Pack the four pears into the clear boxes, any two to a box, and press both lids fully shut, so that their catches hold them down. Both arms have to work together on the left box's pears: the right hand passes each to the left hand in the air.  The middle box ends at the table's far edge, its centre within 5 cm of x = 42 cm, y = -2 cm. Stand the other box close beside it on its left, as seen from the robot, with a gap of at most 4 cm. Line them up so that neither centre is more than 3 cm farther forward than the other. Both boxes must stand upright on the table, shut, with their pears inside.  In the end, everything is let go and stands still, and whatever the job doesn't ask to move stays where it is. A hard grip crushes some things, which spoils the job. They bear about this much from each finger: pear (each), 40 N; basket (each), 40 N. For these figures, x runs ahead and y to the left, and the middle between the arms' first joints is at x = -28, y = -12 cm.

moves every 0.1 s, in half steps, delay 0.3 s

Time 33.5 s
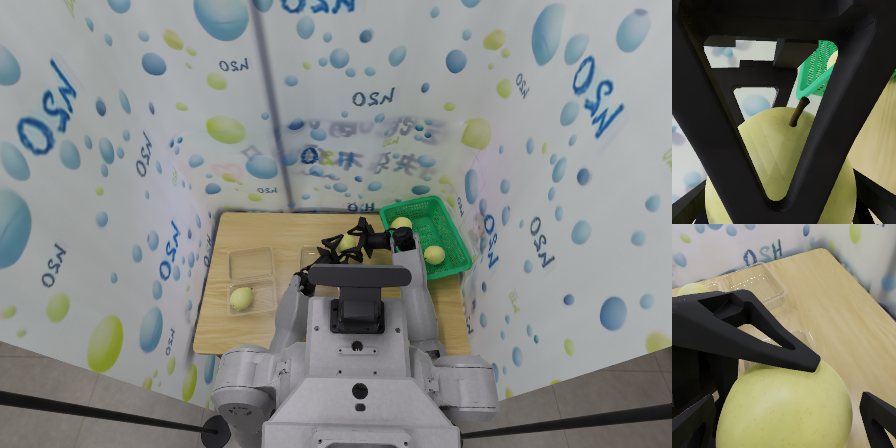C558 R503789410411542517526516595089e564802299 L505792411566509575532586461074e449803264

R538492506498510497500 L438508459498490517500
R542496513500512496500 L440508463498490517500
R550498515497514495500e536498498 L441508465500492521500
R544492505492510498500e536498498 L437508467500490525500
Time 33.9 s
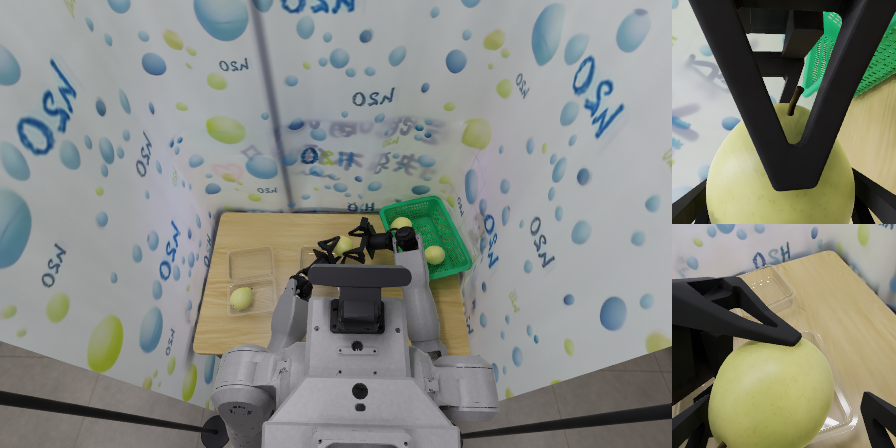C558 R505786407410541515524518595090e565802299 L500789406563510577530588463074e446802259

R538490502494508497500 L441506474499490523500
R543496510494512497500 L438506475499490526500
R547498517492516498500 L438510471498490529500
R537500516494514497500 L447506475499492523500
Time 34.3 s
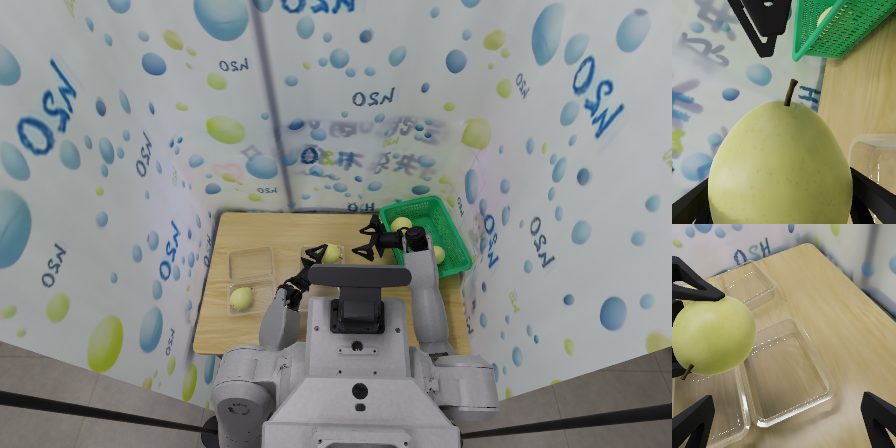C558 R516785410413544522534521592090e570802298 L486790399555520581518592465074e438799249

R542502522495514496500 L442510475496494525500e447480475
R549502525494516497500 L436516472493494532500e436476476
R540502521494514497500 L447506479496496525500
R545506527497514495500 L445506480494494526500
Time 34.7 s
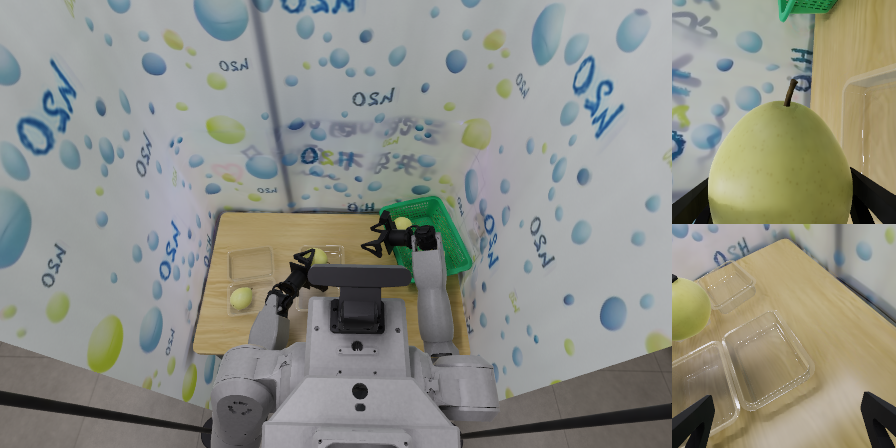C558 R523785413416546528542524587090e572802298 L477791395547529583505594465074e432796245

R552510535497516495500 L442512475490494531500
R539510528498512497500 L458504482494496522500
R540510530502510495500 L452508484490496524500
R546512536505510493500 L446514478487496530500
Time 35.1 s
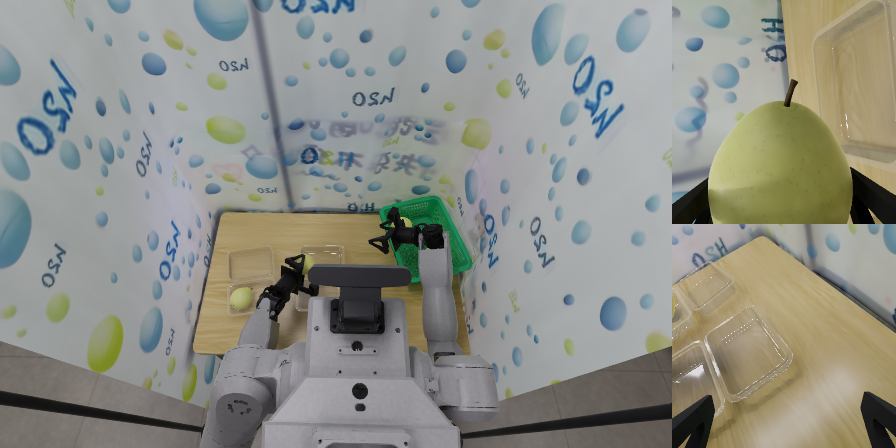C558 R533786419421550536553526581090e574801300 L465793390537543583485590460074e422792241

R537510529503510494500e485498513 L460502486494496522500
R543512531505510493500e486498515 L455504486490496524500
R540512537509508492500 L450514480482494529500
R522512527506504494500 L463506487491496521500
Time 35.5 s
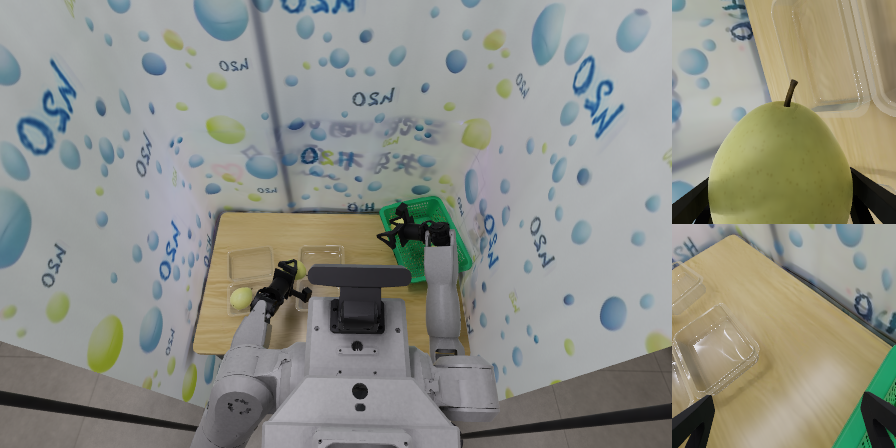C558 R543788425427553543561522576090e574801302 L456794386527553580471584454074e415789240

R532514528508504491500 L460504490491496521500
R544518537514504485500e497496515 L452510484484494528500
R551526545515504482500e498496517 L441512481480492534500
R545524543516502484500 L445508488483492535500
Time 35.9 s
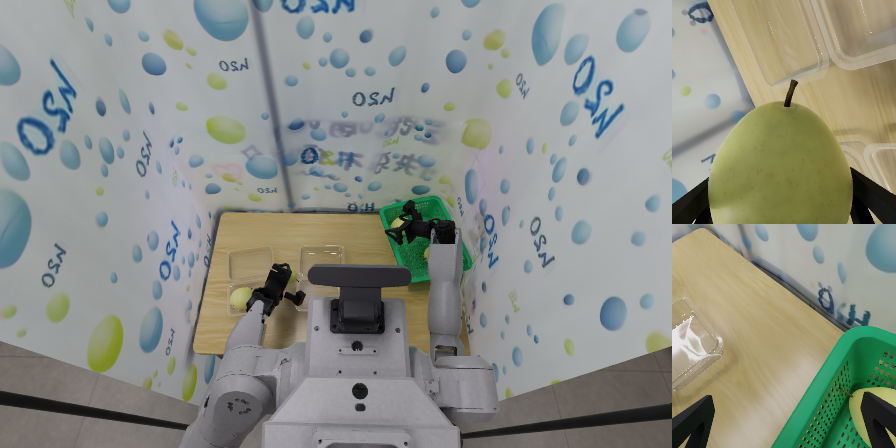C558 R548790430430554548564515575090e574800304 L450797383518563575461575446074e409787241

R532524537516498484500 L449510487482492533500
R533528534518498483500 L452512488481490531500e462492535
R533532530517498481500 L452516488483490530500e467494535
R524532523513498483500 L455516493485490529500
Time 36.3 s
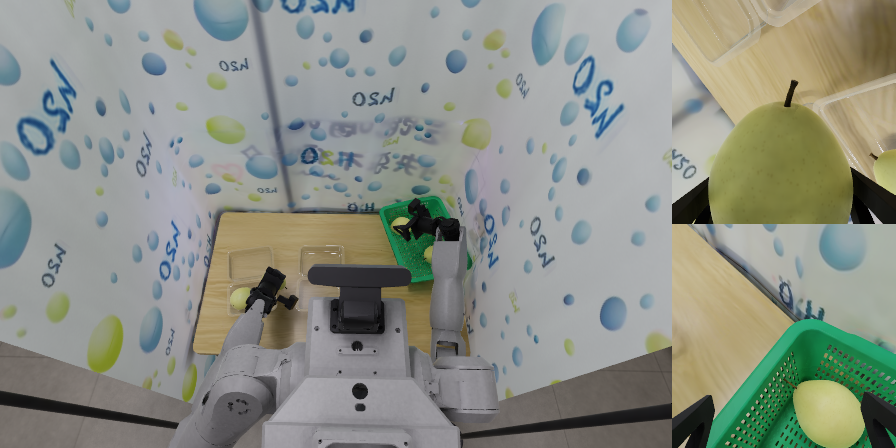C558 R558795439438555556566497575090e575799307 L439801377496577563448553433074e403786245

R515522514507498489500 L466512496489492520500
R508516509505500493500 L475512500491494517500
R508512509505500493500 L477514499491494517500
R505514509506498494500 L477514499493494516500
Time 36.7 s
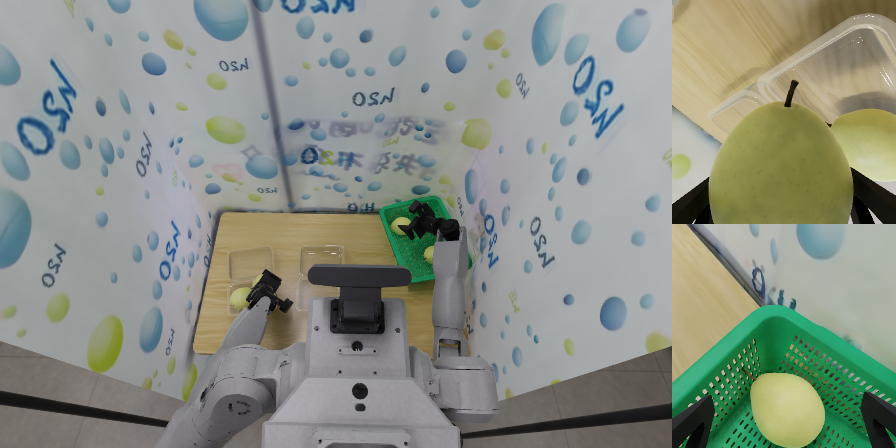C558 R563800444444556561564482575090e577799307 L432805375479582553444534425074e398785250

R506514506504498495500 L482510501494494513500
R506512506 L481508499494494513500
R505512504503500494500 L483508503495494512500
R504514507505500493500 L485510502495494512500
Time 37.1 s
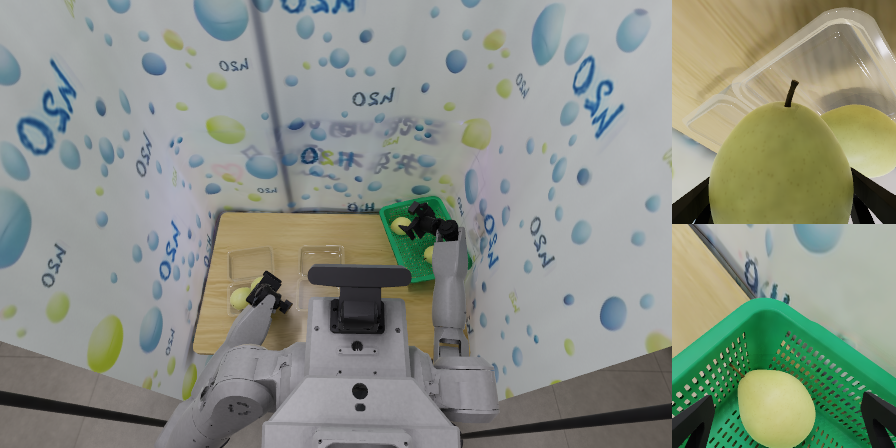C558 R564802445445555563563477574090e577799307 L430807374471583548443526422074e398786253

R502514503504498495500 L485510502495494512500
R503512501 L488504502498496505500
R503508501 L490498503e509506500
L491498500e510504497
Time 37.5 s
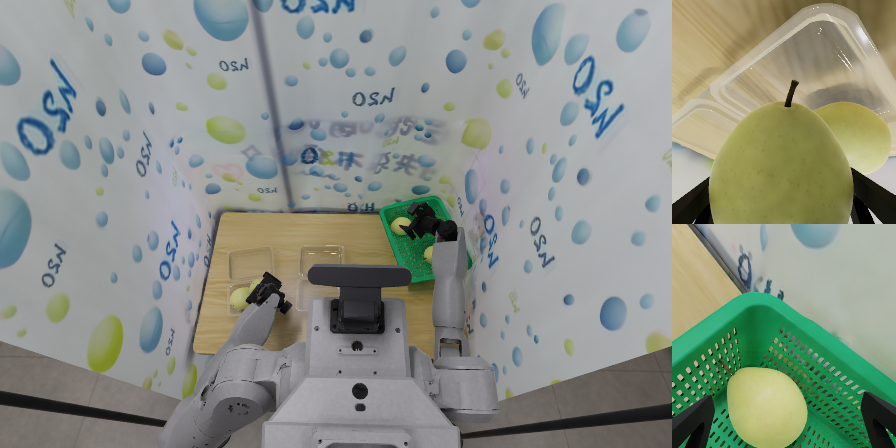C558 R564803447447555565561472574090e577799307 L428810373463583543444517419074e399787256

L493500499
L494500501
L494498501
L494500501
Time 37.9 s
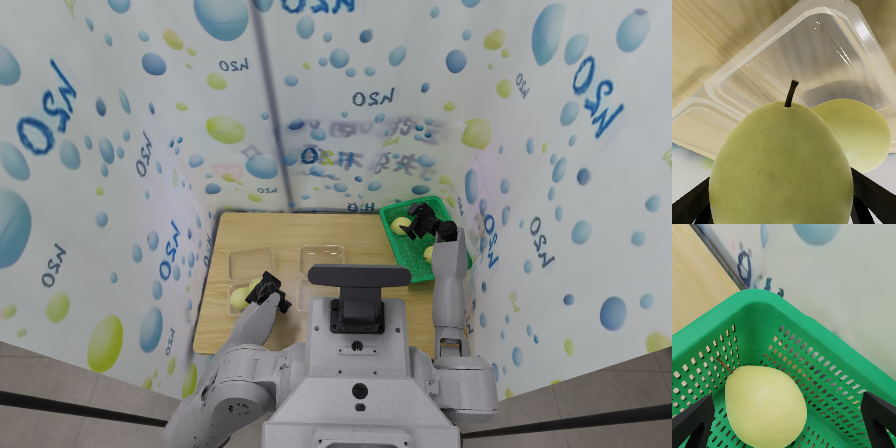C558 R565804447447555565561472574090e578799307 L428810374463583543444517419074e399787256

L495500498
L496500500
hold
hold
